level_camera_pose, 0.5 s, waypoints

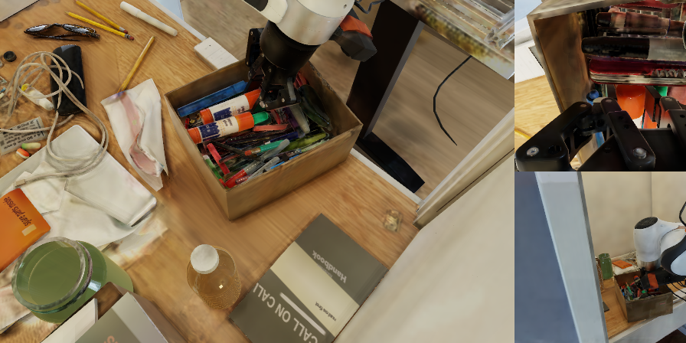R -3 507 390, -34 94 1, 37 15 -92, 31. Camera 572, 0 89 45, 100 0 0
R499627347466594501537515408031

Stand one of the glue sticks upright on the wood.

R500626347466594501537515408000
